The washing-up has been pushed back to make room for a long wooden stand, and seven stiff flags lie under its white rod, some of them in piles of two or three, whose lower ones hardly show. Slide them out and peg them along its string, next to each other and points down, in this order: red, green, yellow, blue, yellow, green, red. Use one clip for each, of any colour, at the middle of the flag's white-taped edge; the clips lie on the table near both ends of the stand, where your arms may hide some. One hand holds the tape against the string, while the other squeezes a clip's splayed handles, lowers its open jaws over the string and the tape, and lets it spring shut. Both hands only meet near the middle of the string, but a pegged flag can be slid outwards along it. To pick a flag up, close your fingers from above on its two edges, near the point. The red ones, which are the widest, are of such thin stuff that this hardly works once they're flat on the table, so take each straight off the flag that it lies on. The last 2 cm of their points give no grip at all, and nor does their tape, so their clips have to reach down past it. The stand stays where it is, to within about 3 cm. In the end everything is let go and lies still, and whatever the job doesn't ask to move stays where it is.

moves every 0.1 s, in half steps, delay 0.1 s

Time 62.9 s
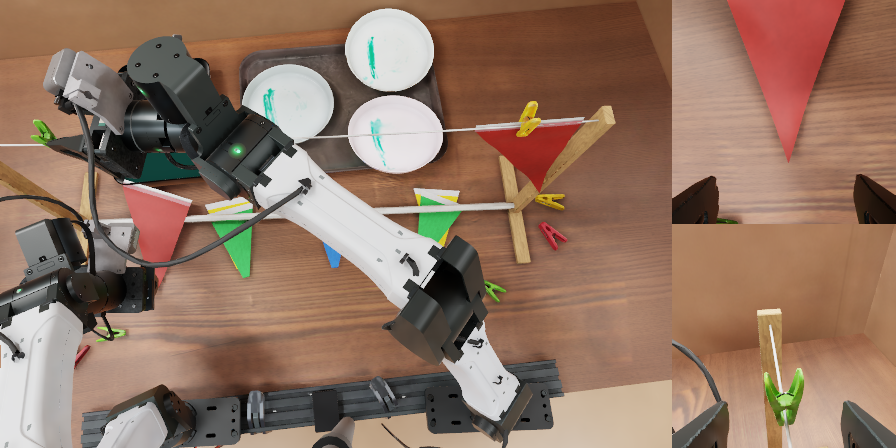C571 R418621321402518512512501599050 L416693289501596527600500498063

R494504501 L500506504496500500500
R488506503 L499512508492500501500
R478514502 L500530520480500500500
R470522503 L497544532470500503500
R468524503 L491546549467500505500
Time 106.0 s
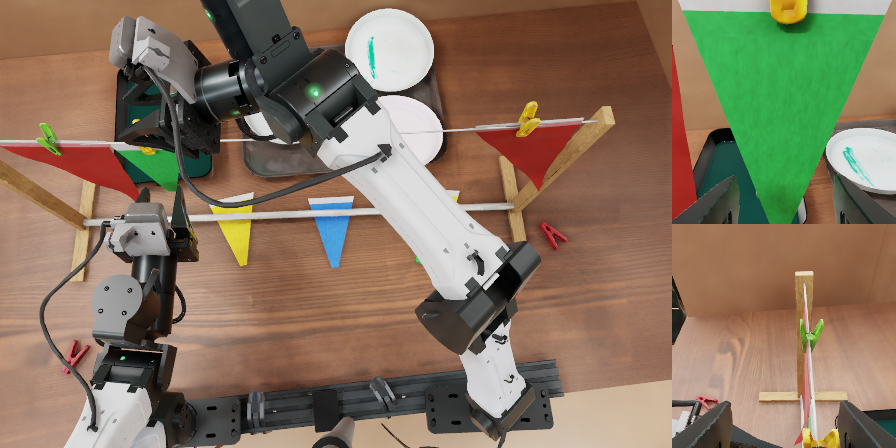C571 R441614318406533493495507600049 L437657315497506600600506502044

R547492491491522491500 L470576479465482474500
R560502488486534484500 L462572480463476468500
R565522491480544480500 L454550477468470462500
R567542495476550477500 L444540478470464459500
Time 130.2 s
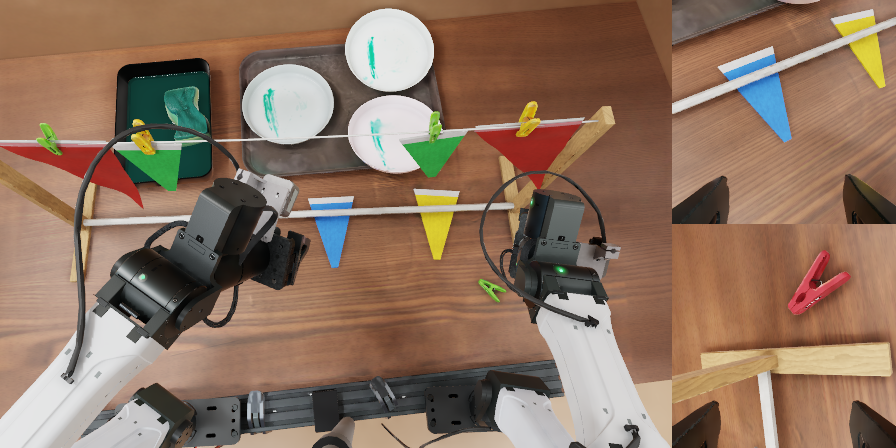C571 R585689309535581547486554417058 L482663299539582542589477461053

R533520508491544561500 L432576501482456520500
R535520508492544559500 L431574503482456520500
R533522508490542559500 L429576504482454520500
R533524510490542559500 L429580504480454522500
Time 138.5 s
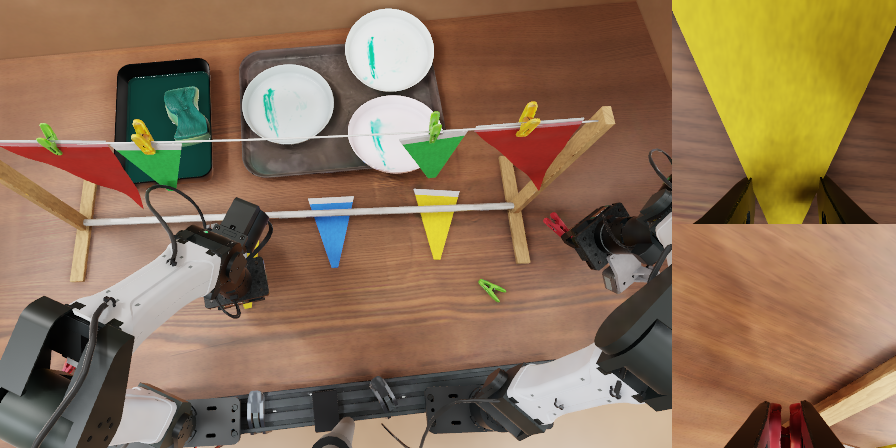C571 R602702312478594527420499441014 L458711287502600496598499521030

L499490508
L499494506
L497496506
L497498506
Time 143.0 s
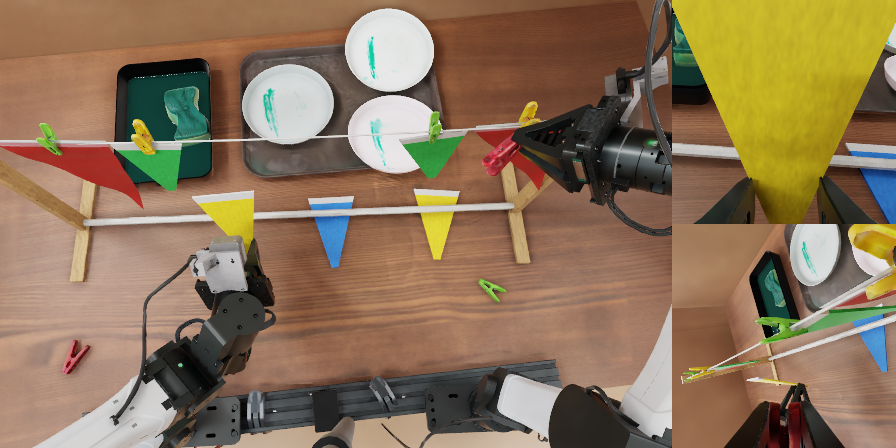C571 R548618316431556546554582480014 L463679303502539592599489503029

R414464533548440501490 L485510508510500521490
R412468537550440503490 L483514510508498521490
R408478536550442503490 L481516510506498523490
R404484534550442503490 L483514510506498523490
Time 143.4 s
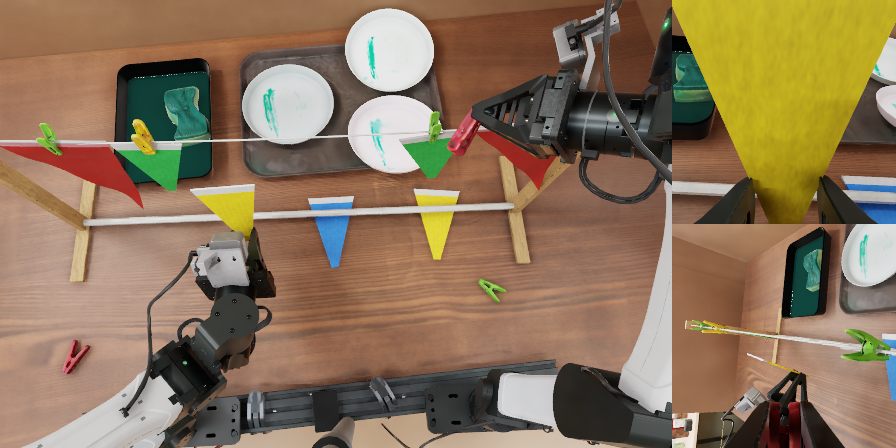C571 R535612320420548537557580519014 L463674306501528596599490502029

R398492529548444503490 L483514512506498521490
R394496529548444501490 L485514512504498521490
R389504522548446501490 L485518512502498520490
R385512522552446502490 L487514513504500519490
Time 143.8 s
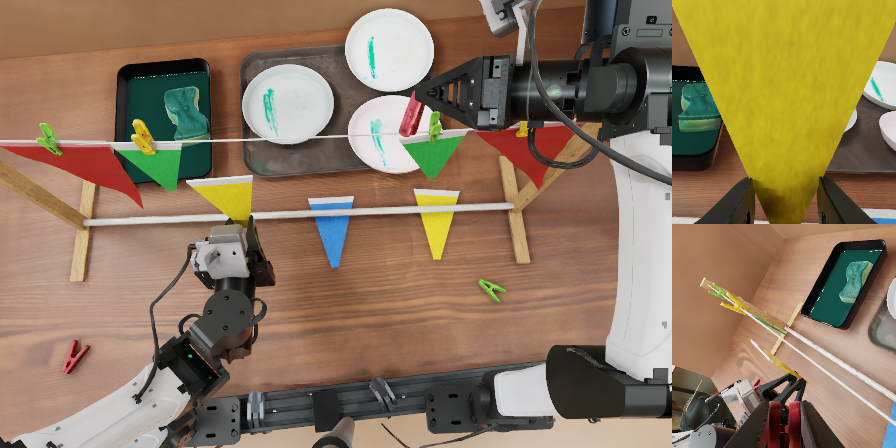C571 R518609325412541525548568555014 L463670310499519598600492503029

R382520513550448501490 L491512513504500519490
R379528507550450501490 L493514513504502519490
R375538501550452501490 L495514513504502519490
R372548496548454501490 L496512516504504519490
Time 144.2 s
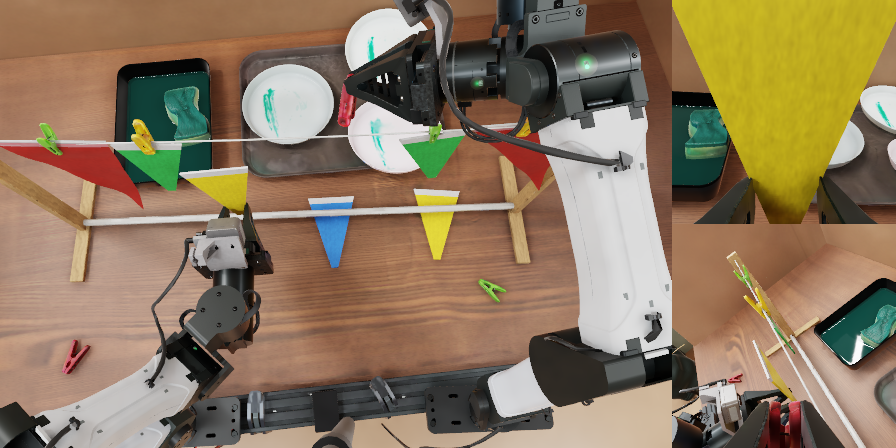C571 R499608327407535514529543586014 L461666314495510599600494505029

R376566493543460497490 L498512518504506519490
R380578493541464494490 L502508520504506517490
R398576495535472494490 L504508519504508517490
R414572497529478493490 L506504521506508515490
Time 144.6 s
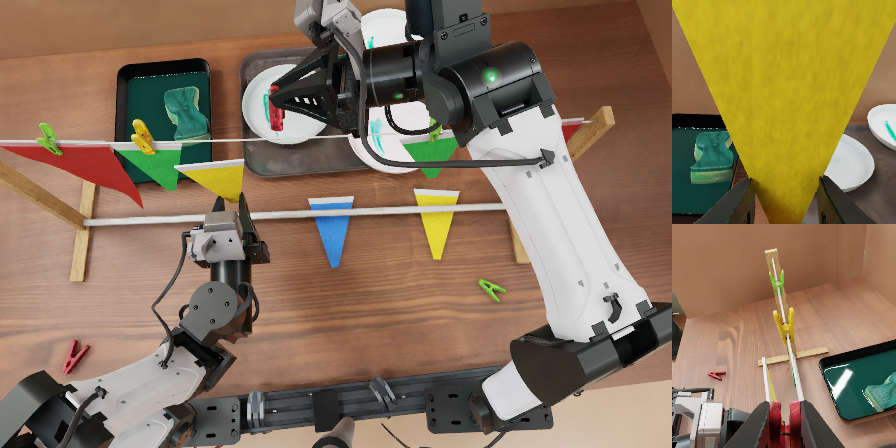C571 R479610323405531503507514599014 L460664317494503600600497507029

R439566502519484494490 L508504517505508513490
R455560505511488493490 L510510515500508514490
R471556509503494494490 L511508509499508510490
R479550508497496494490 L511508507499506508490
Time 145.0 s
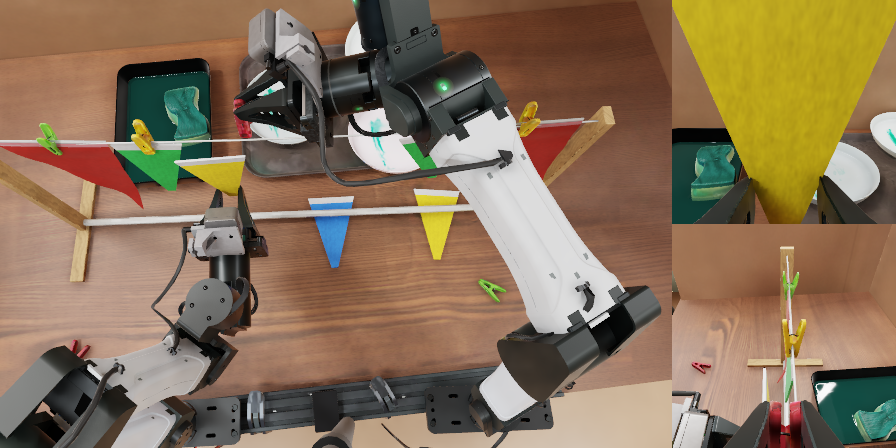C571 R471613322405531500499499600014 L459663319494498600600499506029

R483546506492496495490 L510508505497506506490
R485546504490496495490 L510510505497506506490
R485546504490498495490 L508510505497506506490
R485544504490498495490 L508508503497506506490
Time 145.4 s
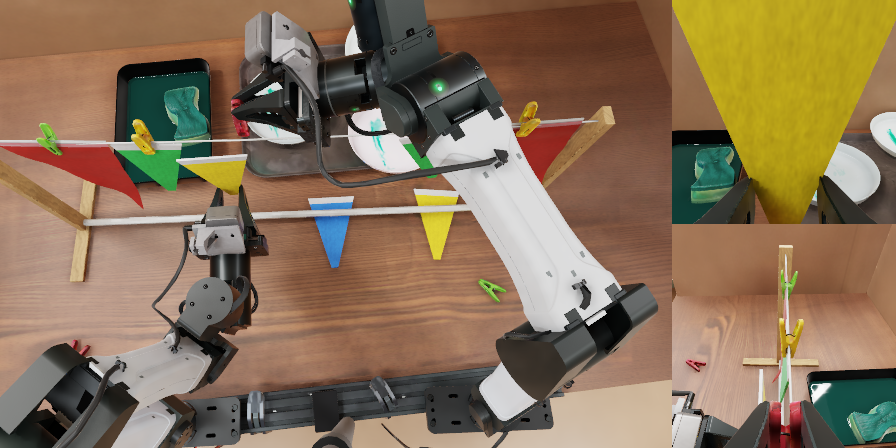C571 R470614322405532500499497600014 L460663319495498600600500505029

R487538505490498495490 L508508503498504504490
R491526505494498497490 L506506503
R496512502 L504506502
hold
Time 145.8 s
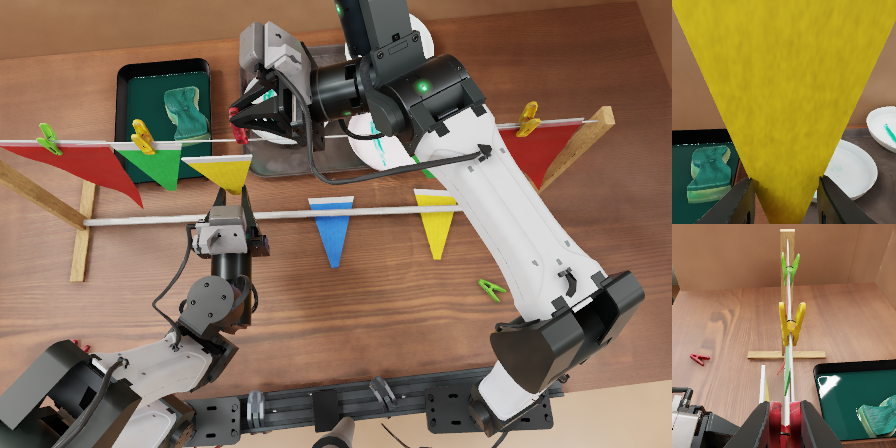C571 R469619323406534498498501600014 L461664320497499600600502503029

hold
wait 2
R494500499 L497500506
R486502500 L497500512502500502490
R480506500 L496500516
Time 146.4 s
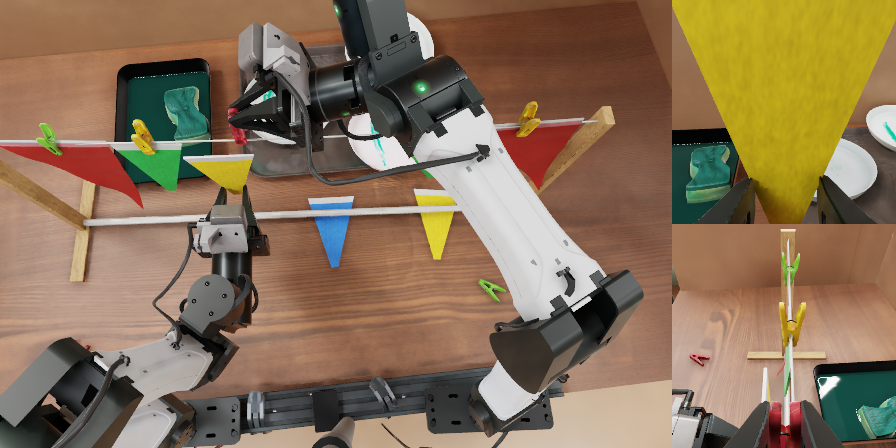C571 R468619323406533498497500600014 L460664320497499600600502503029

R477508504 L498500516
R481510506 L500500514
R485506508 L501500512
R485502508 L501502512500502504490
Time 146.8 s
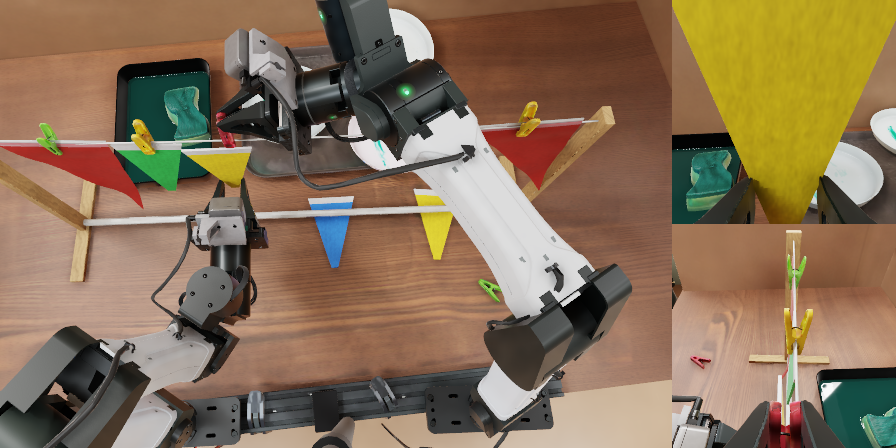C571 R464620322406533496496500600014 L460664323496499600600503504029

R485500508 L499500512
R485498508 L501500512
R491494509 L501500506
R495490508
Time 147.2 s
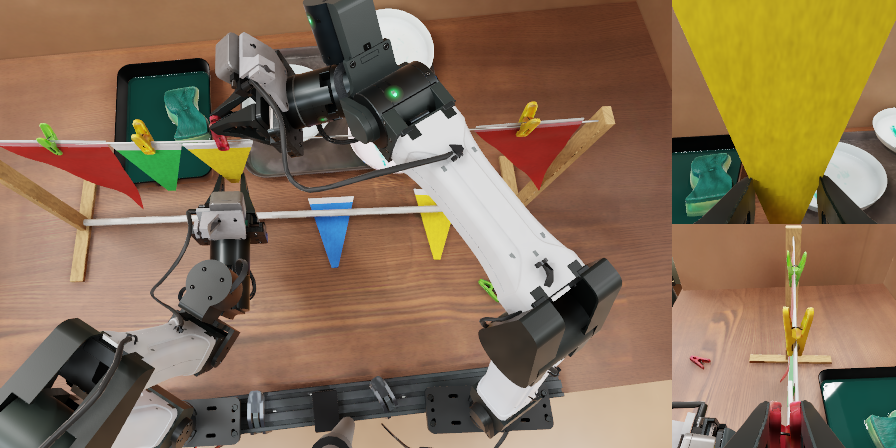C571 R462622322406534496496501600014 L460664325497499600600504503029

R497488508
R499486508
R499486506
R499486506
R499486506
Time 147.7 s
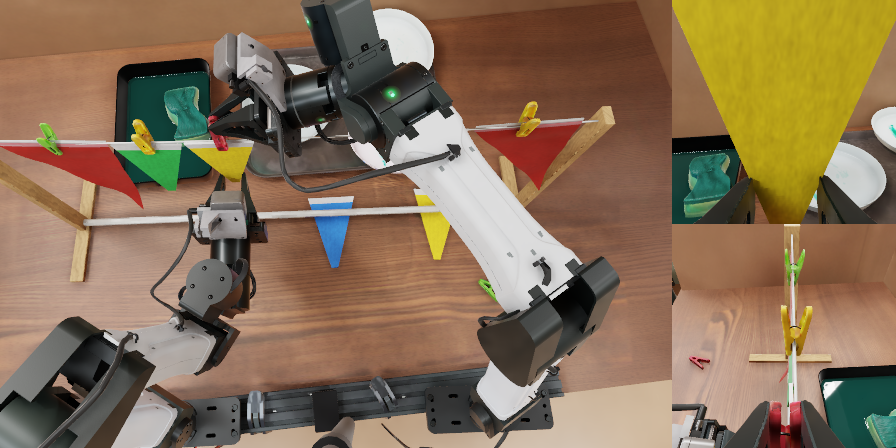C571 R462623323406534496496502600014 L460664325497499600600505503029

R499486506
R500490502
R500494502
hold
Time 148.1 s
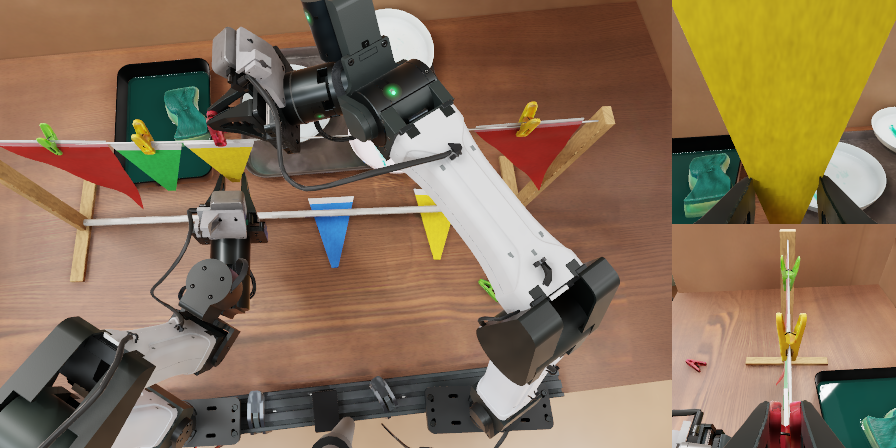C571 R461621323406534497497501600014 L460664325497499600600505503029

hold
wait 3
R500504498
R498508498
R498512498
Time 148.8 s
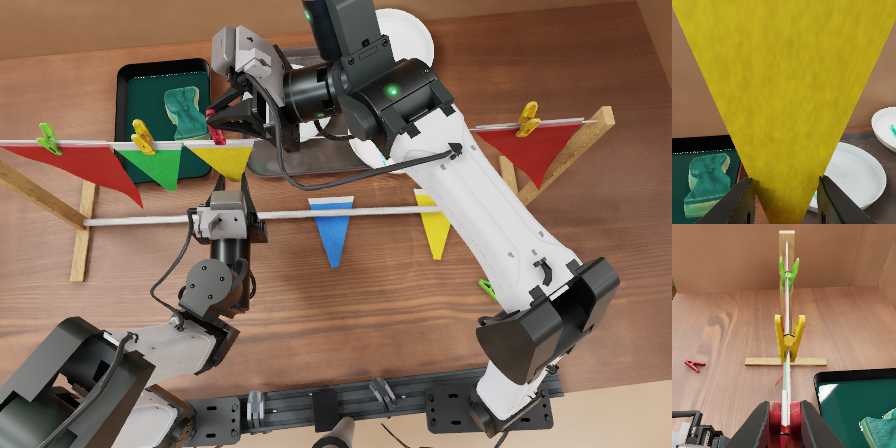C571 R461621324406533497497500600014 L460664325497499600600505503029

R498518498
R496524496
R497532494
R497534492494500495490
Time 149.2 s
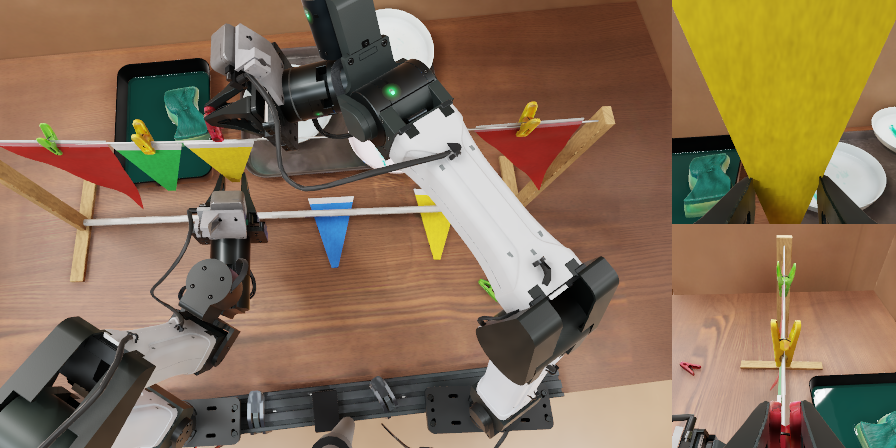C571 R461620324405532498498498600014 L460664325497499600600505503029

R499534492494500495490
R499532494
R497532492
R499528492
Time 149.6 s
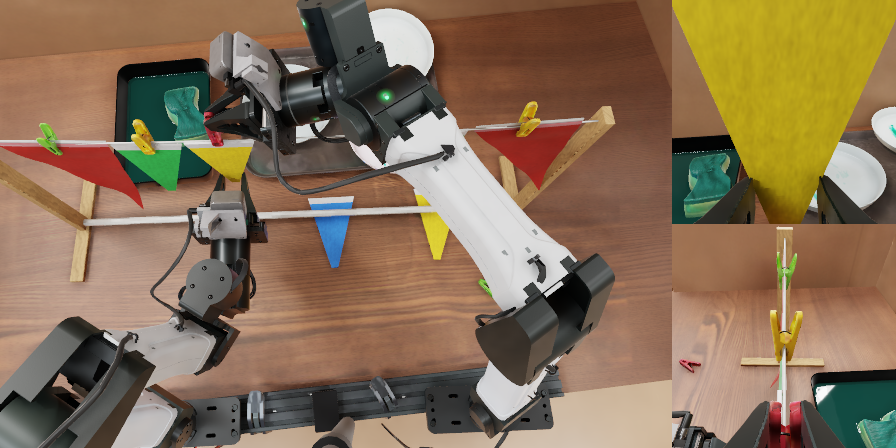C571 R460623324406533498498499600014 L460664325497499600600505503029

R501522490
R503516492
R503516492
R503516492
R503516492
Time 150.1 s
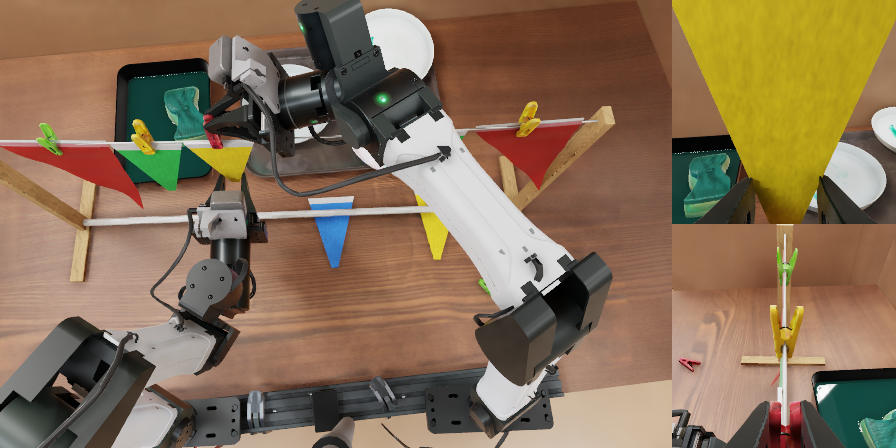C571 R460625324406533498498500600014 L460664325497499600600505503029

R503508492
R503498492
R503494494
R503492494
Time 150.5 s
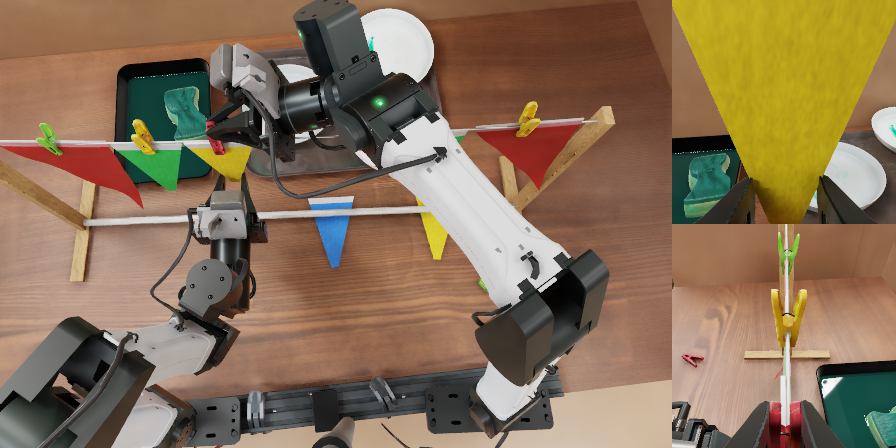C571 R460628324406535497498502600014 L460664325497499600600505503029

R502488496
R504488496
R502488496
R502492496
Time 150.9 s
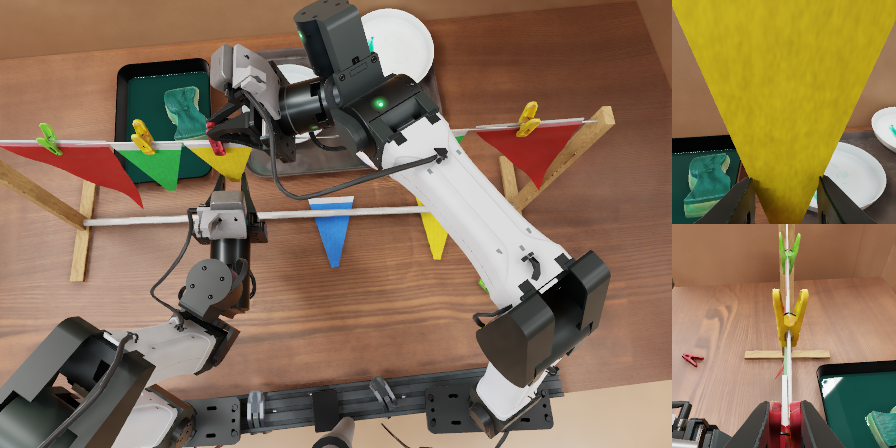C571 R460627323406534497498502600014 L460664325497499600600505503029

hold
hold
hold
R500500500500498500534
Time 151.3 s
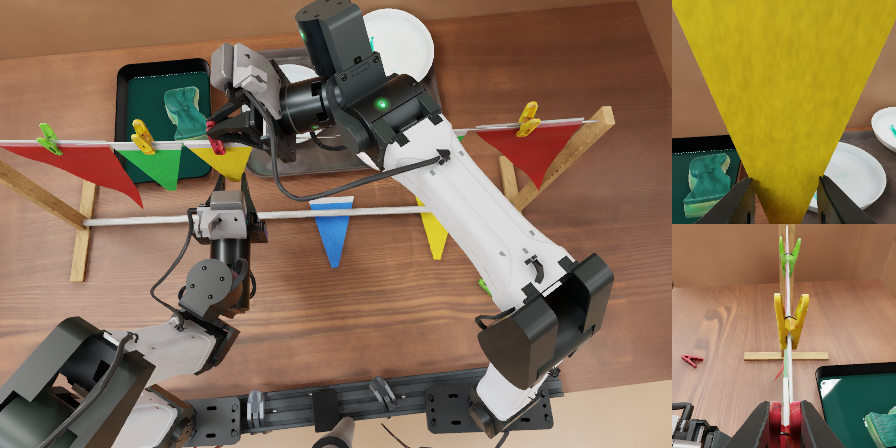C571 R460627323406534498498501600014 L460664325497499600600505503029

R500500500500498500534
R500500500500498502523
hold
hold
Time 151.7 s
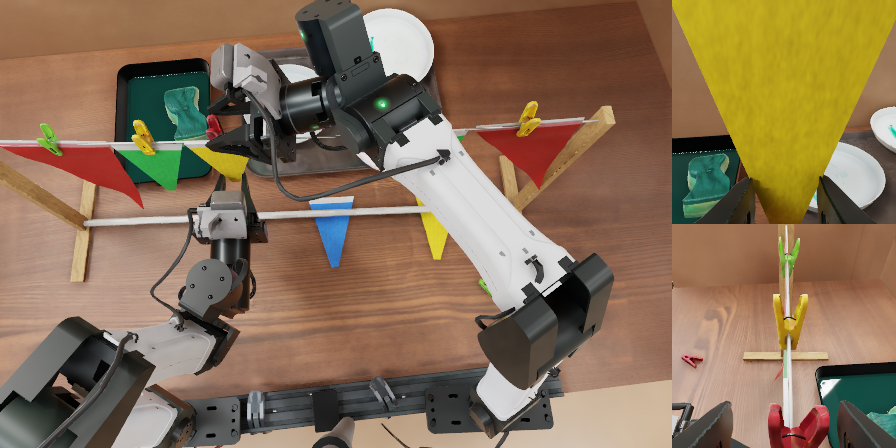C571 R460627323406534498498501600047 L460664325498499600600505502029

hold
hold
R502492500 L498500500500498500526
R504482502 L498500500500498500526
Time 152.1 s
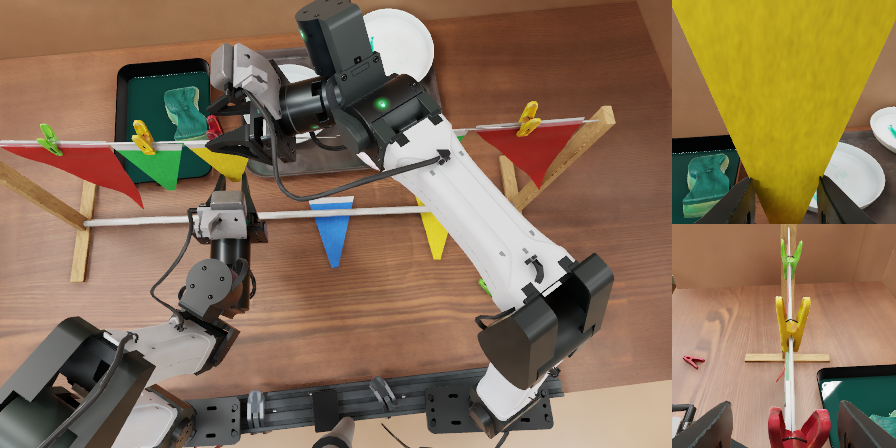C571 R460626323406534497497501600047 L460664325498499600600505502033

R508462503 L499500490500498500517
R510440505 L500500478
R522426498506502503500 L501500454
R533432490 L499502434
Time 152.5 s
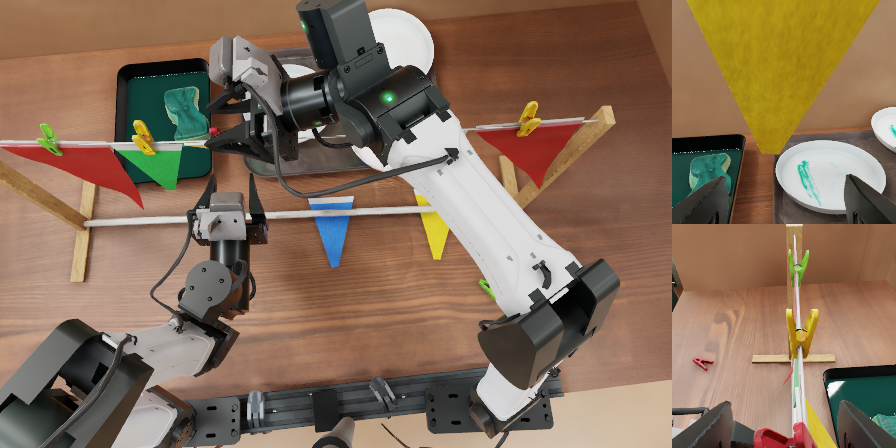C571 R461621321406534495496503600047 L460664324497499600600505503054

R545452491496510502508 L500506446494498499500
R553450492491518505508 L500514466490496501500
R566464487477532504500 L502516482488496499500
R572488488462542502500 L506520485486496497500
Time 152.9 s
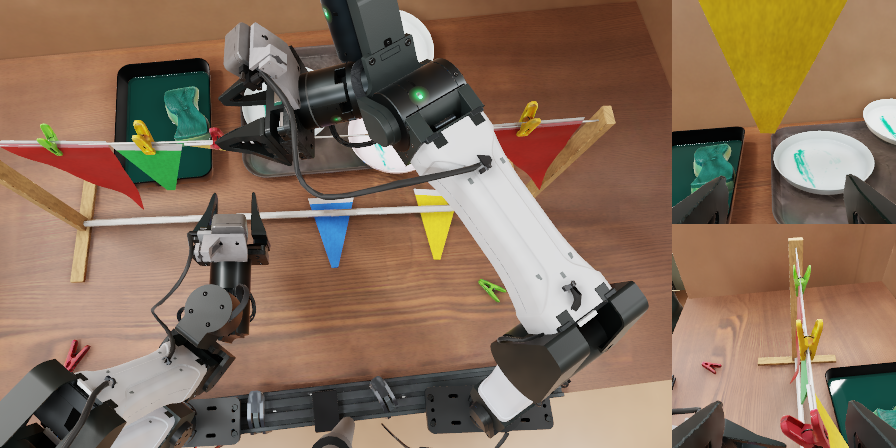C571 R467614318406533498500506600055 L461664316498501600600506502054

R579512494448550500500 L507516489487496495500
R582524503442556500500 L511508491489496491500
R584530505440560500500 L513504495489496489500
R584532505441560502500 L518496500491498487500
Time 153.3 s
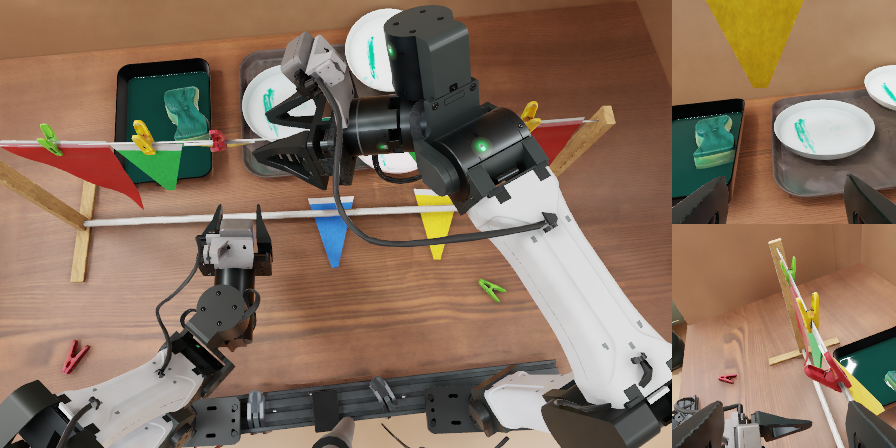C571 R480614313406533511521527594055 L462670314498512599600510501054

R586534505443562504500 L520494500491498487500
R588540507443562506500 L522494500491498487500
R588544507445562506500 L522494500489498487500
R588548507445564506500 L522492500489496487500
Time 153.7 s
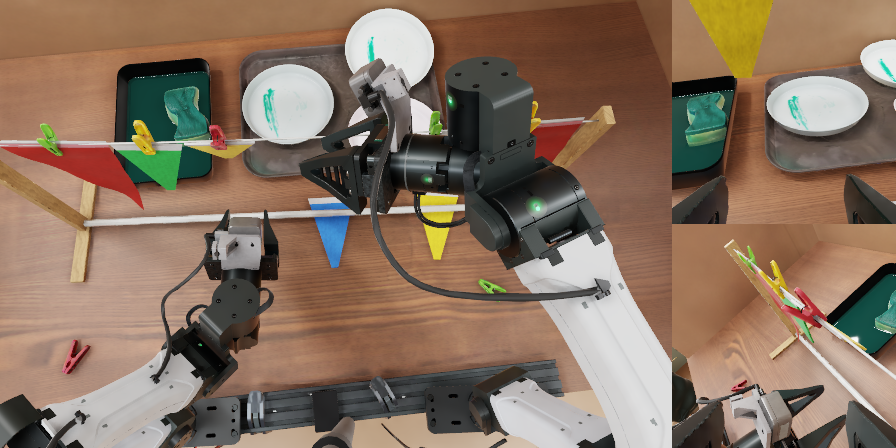C571 R494619310411536527543552574055 L464673313498522597600510500054

R586552505445564508500 L524492501492496485500
R586558503445564508500 L526492503492496485500
R586564505445564508500 L526496503489496487500
R586566505445564510500 L526496501487496487500
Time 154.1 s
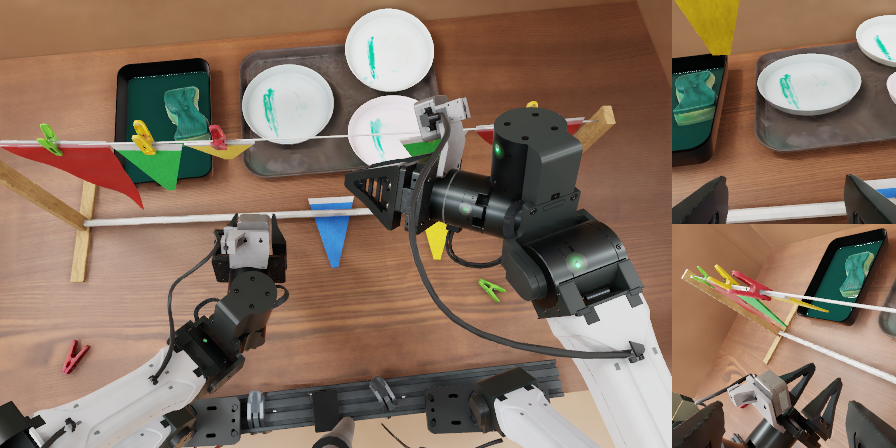C571 R507625307419541542557569544055 L467675312498531595600509499054

R586568503447564510500 L528498501485496486500
R584570501447564510500 L530500501485496486500
R582570501449562511500 L534500502485498486500
R582572501449564511500 L536506500483498488500
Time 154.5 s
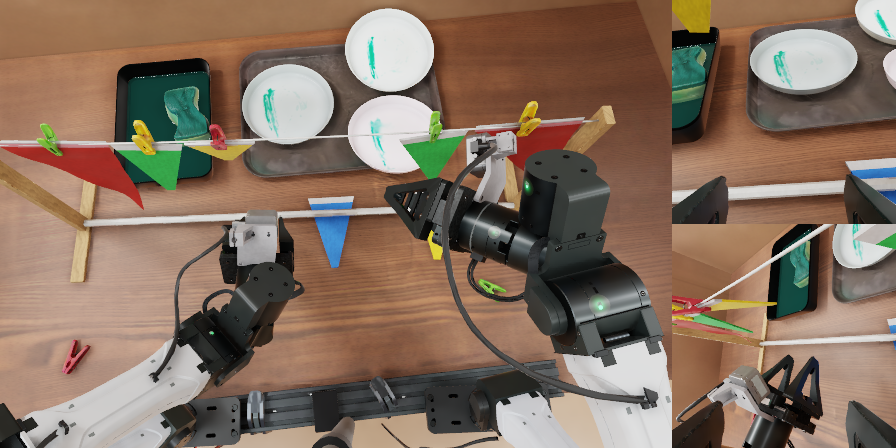C571 R519635304430549552560580507055 L470677311497541591600507500054

R580576501451564511500 L539510496479500490500
R581576499451564511500 L543510497479500488500
R579578496451564509500 L545510497477500485500
R577578496451562509500 L547512497477500487500
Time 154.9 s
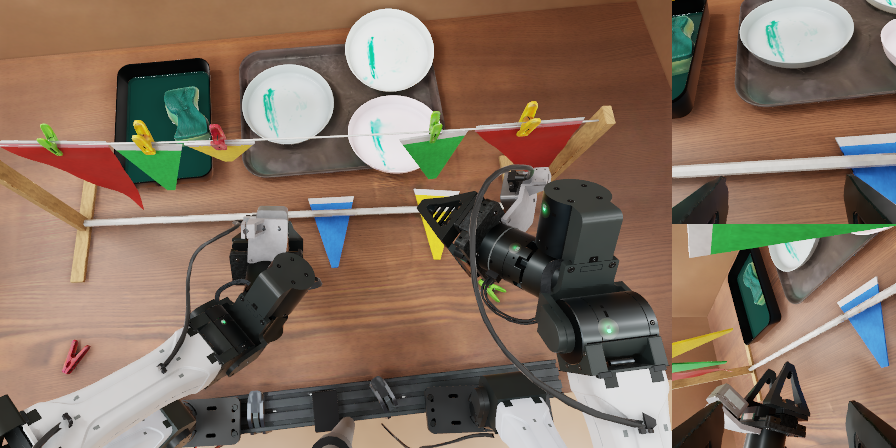C571 R530645301442558557551580470055 L473680310497552585600507499054

R577580494453562509500 L547514493475498487500
R577580494453564509500 L549514491473498487500
R576582490453564509500 L551514491471498487500
R574582490451564509500 L553514492471498487500
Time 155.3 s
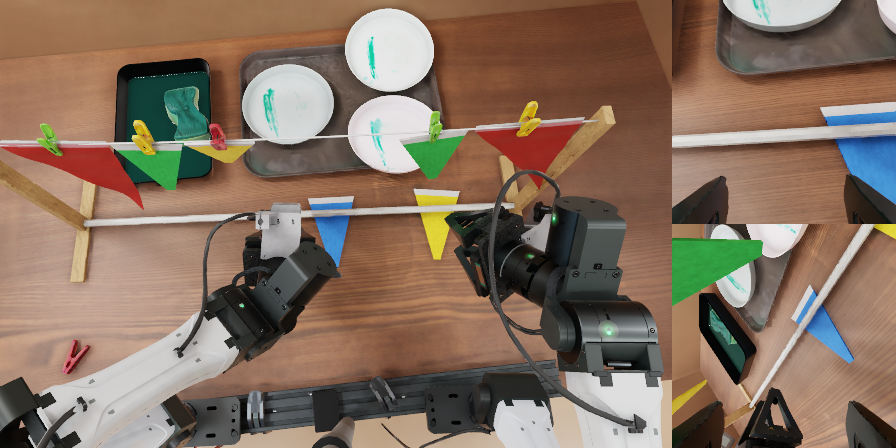C571 R541657299455569557532572438055 L478683308496565576600507499054

R574582486451562509500 L554518488469496487500
R574584486451562509500 L556520486467496488500
R572586484451562509500 L558522484463496488500
R571586479449562509500 L560522482461496488500
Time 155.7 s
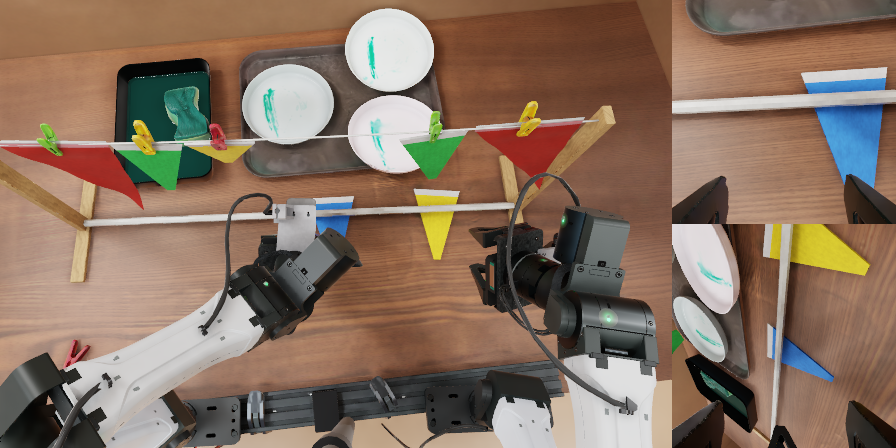C571 R550668297466579551506556417055 L483686306496578563600505500054

R569586475449562509500 L562522481459494488500
R569586473449562507500 L565524479459494490500
R568586469449560507500 L562522481461494490500
R568584467449560507500 L560522480461494490500
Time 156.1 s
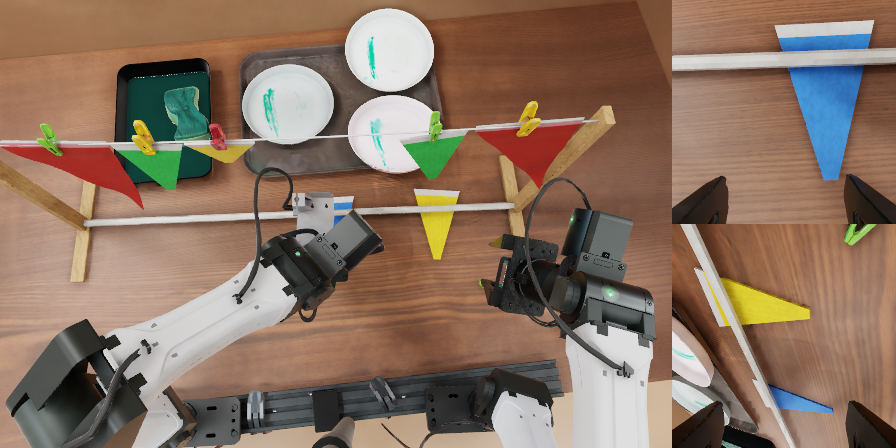C571 R559680294473588540476534409055 L490690304496590544600504501054

R564580467451558507500 L548518483469496491500
R562574468453556507500 L540514486477496491500
R553562472461548504500 L525510489487496495500
R547554473466542502500 L519506494492496497500
